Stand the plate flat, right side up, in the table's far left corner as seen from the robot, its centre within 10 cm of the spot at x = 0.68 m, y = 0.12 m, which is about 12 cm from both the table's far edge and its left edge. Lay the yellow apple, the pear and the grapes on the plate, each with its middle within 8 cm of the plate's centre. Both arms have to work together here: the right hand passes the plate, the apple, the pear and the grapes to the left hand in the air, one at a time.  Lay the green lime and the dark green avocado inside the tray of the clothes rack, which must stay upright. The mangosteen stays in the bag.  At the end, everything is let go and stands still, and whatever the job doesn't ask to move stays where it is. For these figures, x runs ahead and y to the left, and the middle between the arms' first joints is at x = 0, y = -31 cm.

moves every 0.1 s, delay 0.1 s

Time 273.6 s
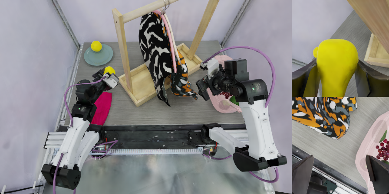C562 R573659350474574562581483556086 L450661376540508591569563464049

R517507518498508501500 L483498536495491485490
R518508517499508501500 L483496536496491485490
R519508517499508501500 L482497539496490485490
R518508516499507500500 L483498539497490486490
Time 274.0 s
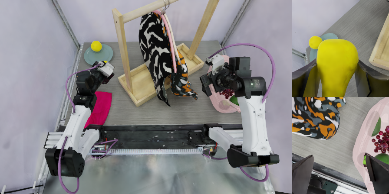C562 R580662354481575564588484545086 L445665387532515594579550465049

R519507517499508501500 L482497541497489486490
R513506513499505500500 L486493530500491489490
R514507513499505501500 L485495531500491489490
R515507513499505501500 L483497533500490489490
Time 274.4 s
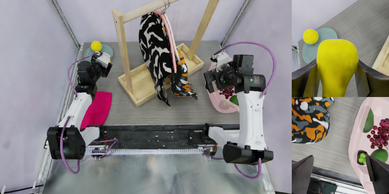C562 R585663358487576564592485536086 L442668397527518595586540468049

R520509515498508501500 L480500542499488488490
R516507513498506501500 L482501534499489490490
R516508513498506501500 L483502533499489490490
R518509513498507501500 L483500534500488490490
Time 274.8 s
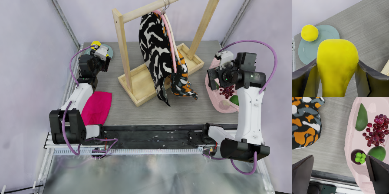C562 R591666362493577564595486528086 L438671407521522595591530473049

R523511514499509501500 L481501543500487489490
R518508512499507501500 L483503534500489491490
R519510512499508502500 L483505533499489491490
R520511513499509502500 L482504534500488490490
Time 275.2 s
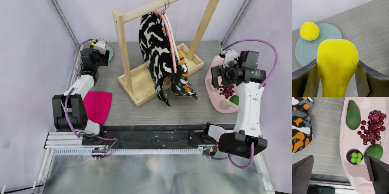C562 R598668365498577563597487520086 L435675418515524596595522480049

R525513514498511502500 L482504542500487489490
R519511512498508502500 L483506533500489491490
R521512512498509502500 L483510531500489491490
R523514511499510502500 L483509533500488491490
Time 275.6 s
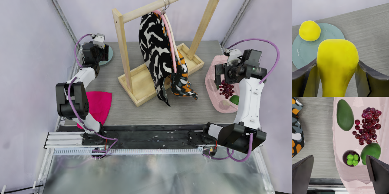C562 R604671369502578562599489511086 L432679429509527596598514487049

R527517512498512502500 L482509541501487490490
R521515510498509501500 L484508533501489492490
R521516511498509501500 L483512530501489492490
R522518510498509501500 L482512531501488492490
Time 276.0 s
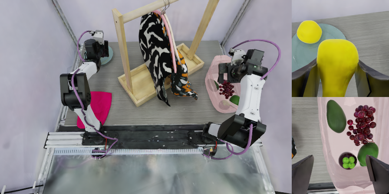C562 R610676372507579561600490502086 L429684439503529596600507495049

R527521510498511501500 L481512540501487491490
R522518508498509501500 L483511531501489492490
R521519508498509501500 L484516529501489492490
R521519508499510500500 L483519528500488492490
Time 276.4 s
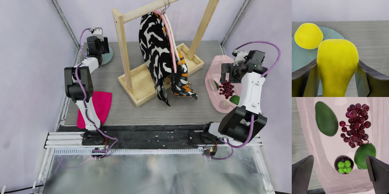C562 R617681374511581558599491493086 L427689450498530595600500503049

R524523509498511501500 L483520534501488492490
R520521507498509501500 L484519527500489493490
R518518506498508500500 L486521520500490494490
R515515505499507500500 L486517515500491495490
